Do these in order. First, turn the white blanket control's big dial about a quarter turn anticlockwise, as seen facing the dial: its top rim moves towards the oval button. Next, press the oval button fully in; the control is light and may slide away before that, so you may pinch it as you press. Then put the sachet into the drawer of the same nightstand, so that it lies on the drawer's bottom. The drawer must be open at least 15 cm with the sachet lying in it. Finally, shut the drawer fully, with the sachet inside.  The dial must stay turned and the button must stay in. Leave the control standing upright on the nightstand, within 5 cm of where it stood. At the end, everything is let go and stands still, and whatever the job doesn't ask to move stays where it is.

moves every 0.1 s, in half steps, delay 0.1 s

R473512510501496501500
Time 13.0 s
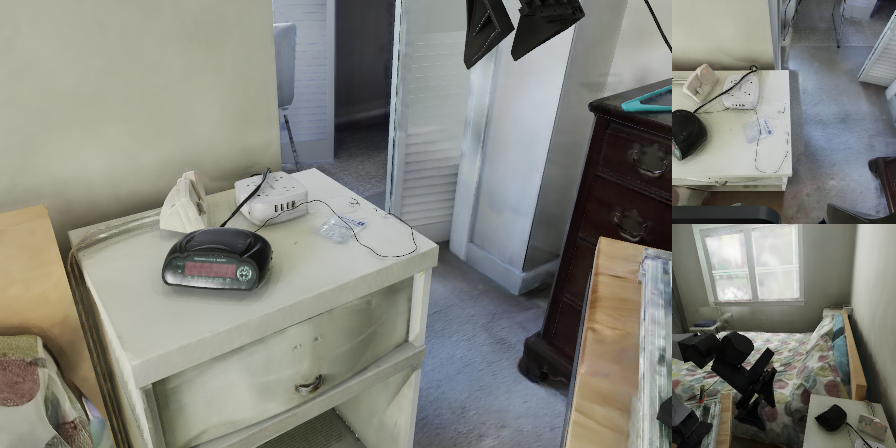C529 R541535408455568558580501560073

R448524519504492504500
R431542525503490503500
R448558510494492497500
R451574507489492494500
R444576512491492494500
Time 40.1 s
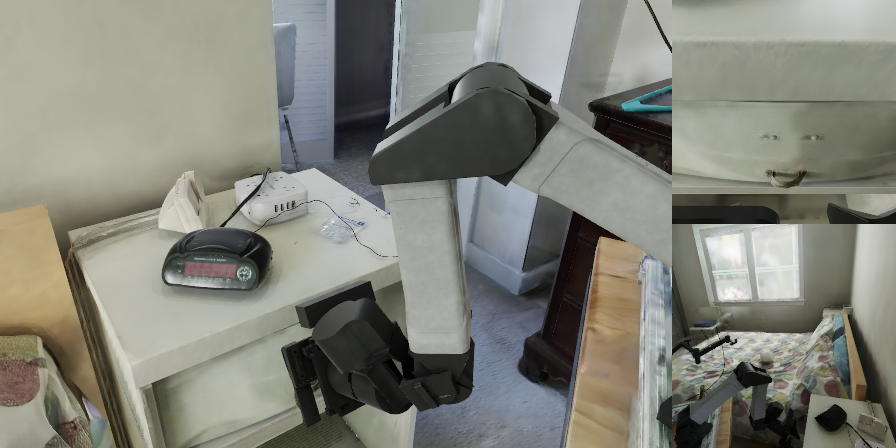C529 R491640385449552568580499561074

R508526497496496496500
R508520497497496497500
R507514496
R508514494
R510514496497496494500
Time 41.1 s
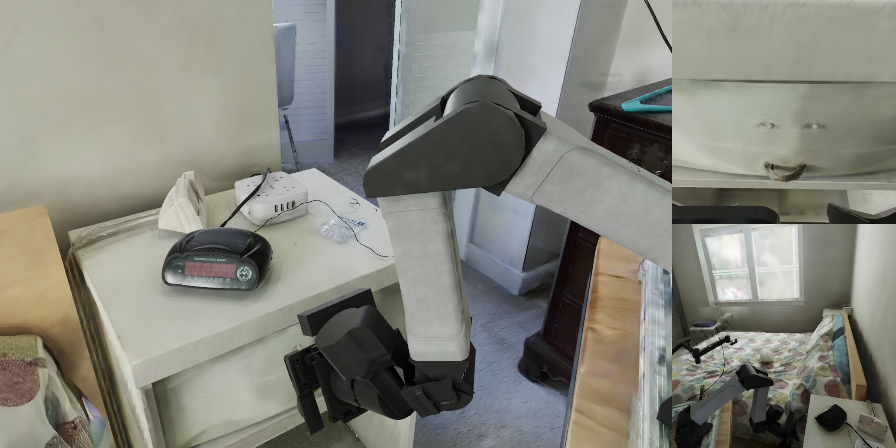C529 R492643385448554567578499562074

R504502499
R504502499
R503502500
R504502499
hold
R503502500
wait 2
R496504510
R489508520500504500500
R482512527
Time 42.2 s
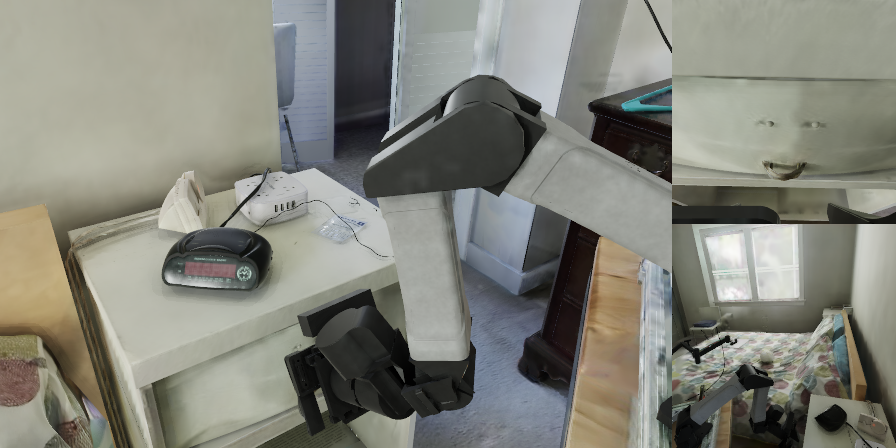C529 R493644385449555567579498562074

R472506528
R472502523
R473498519
R476498516
R477496517
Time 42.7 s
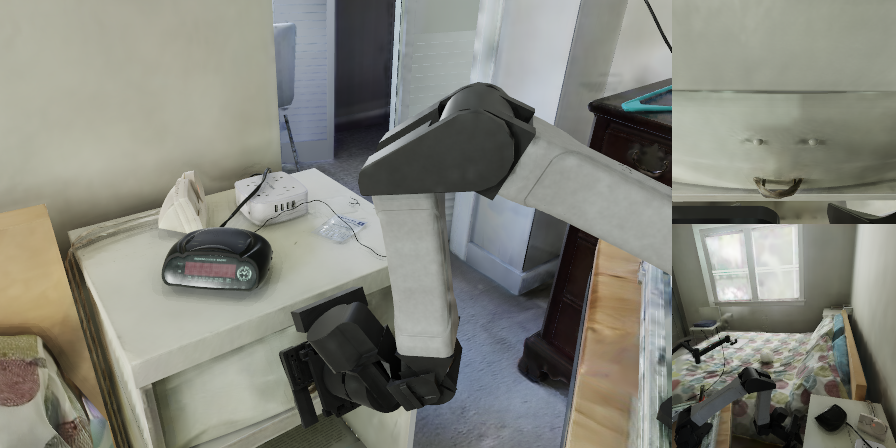C529 R490646390451555568580498560074

R480496514
R483496511
R483498509
R482498510
R482496510
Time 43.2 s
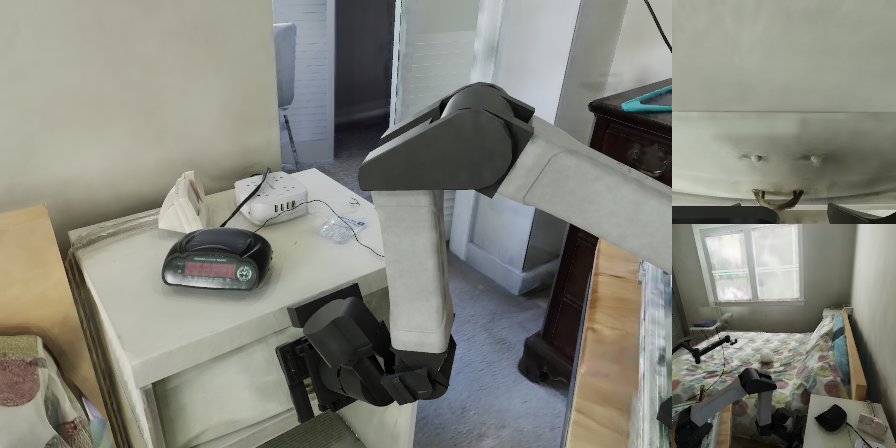C529 R489646392451555567580498560074

R483496509
R486496506
R486496503
R487496504
R487496504501500504494
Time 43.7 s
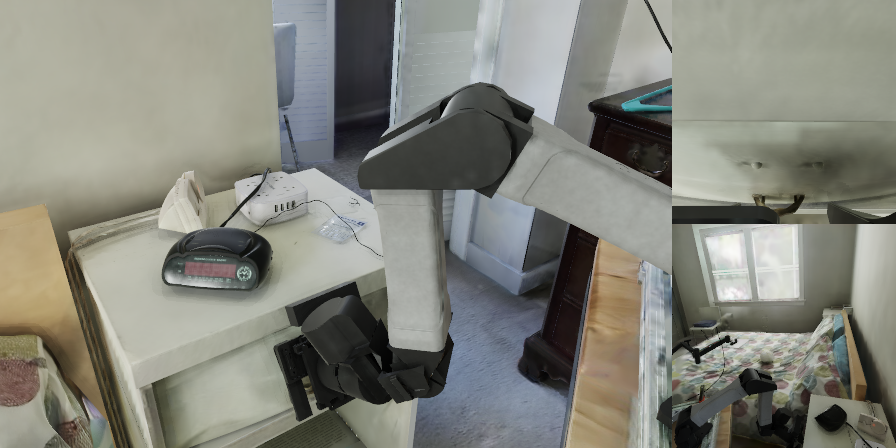C529 R488646392450555567580498560074

R489496503500500503494
R493498501501500501488
R496498501501500501488
R497498500501500501488
R496496501501500501488
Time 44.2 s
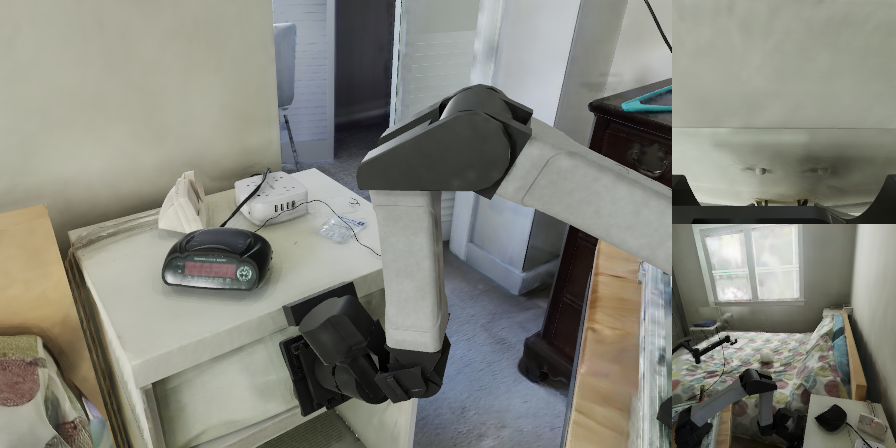C529 R488646393450554567580498561052

R497496500501500501488
R500496503501502501488
R499496504501502501494
R500496503501502501488
R500496503501502501494
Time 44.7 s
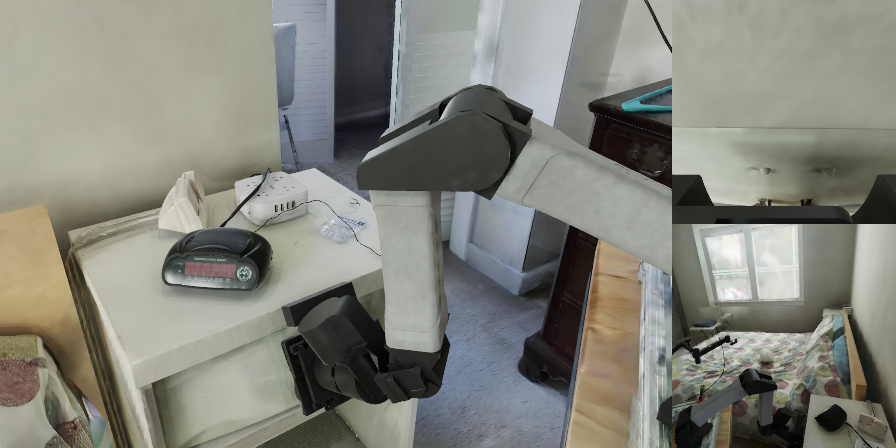C529 R487646392449555567579499561041

R501496504501502501494
R501496504501502501494
R501496504501502501504
R501496504
R501496504
R501496504
R501496504
R500496503
R501496504
R500496503
R500496503
R500498503
R501498504
R500498503
R508498489
R515500476
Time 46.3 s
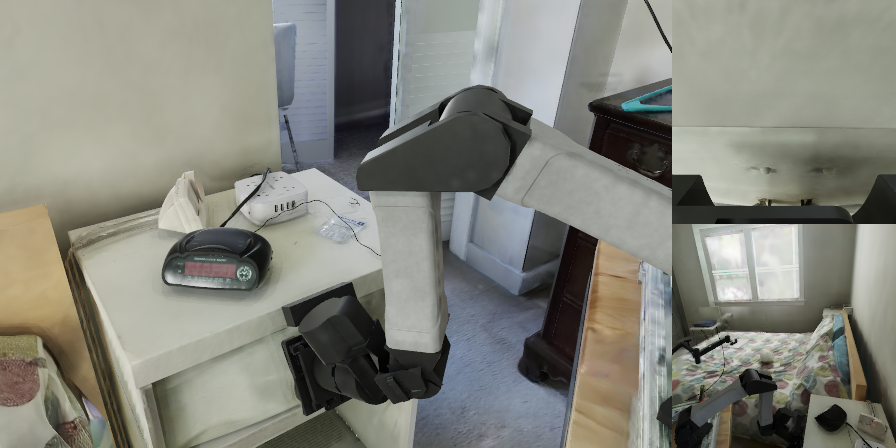C529 R487646392449554567579499561041

R528500455
R538500439
R549500428501506496500
R555500422501504496500
R543498433
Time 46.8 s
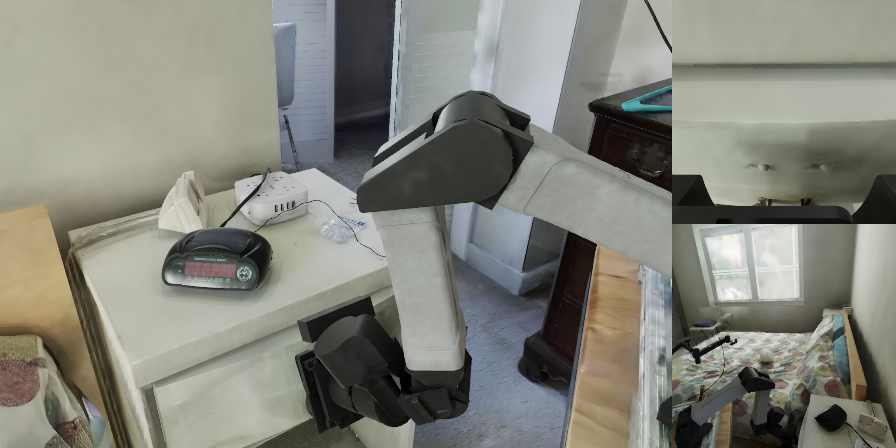C529 R492646384449553568580500560041

R545498429
R545498426
R541498433
R535498442497500494500
R529498450496498493500
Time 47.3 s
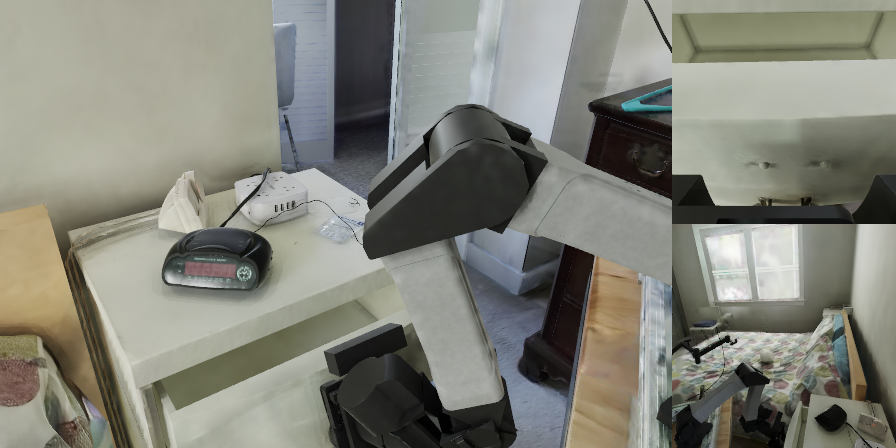C529 R500646373450552569581500559041

R521498462496498493500
R515498470496496493500
R510498479497496494523
R508498480497494494523
R506498480497494494515
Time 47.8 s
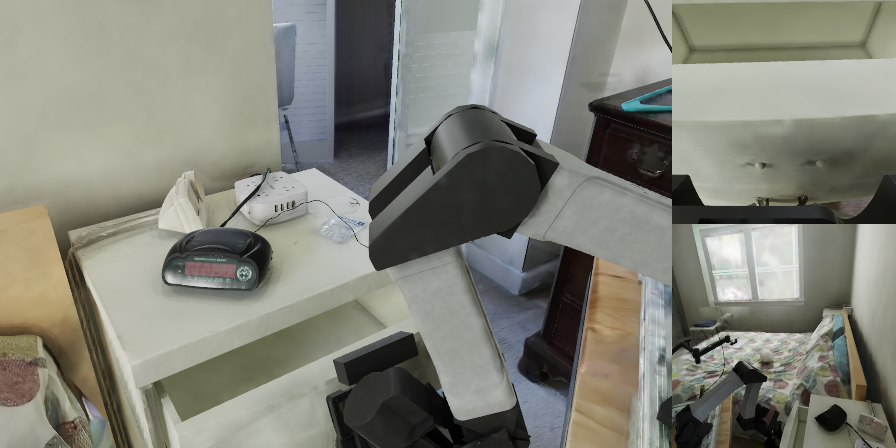C529 R503646370452553570582499557057

R493498476494492497500
R487496479494492500500
R487498485494492503500
R494502489494494500500
R501464487486496492500
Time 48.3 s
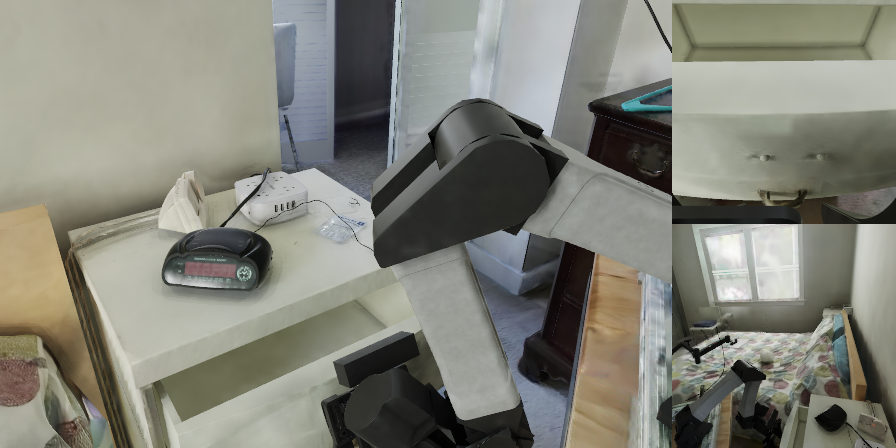C529 R503645368452554569581498558064

R504420484476496485500
R491376497470500493500
R475362509469502503500
R486370523470504499506
R500378523470502493506
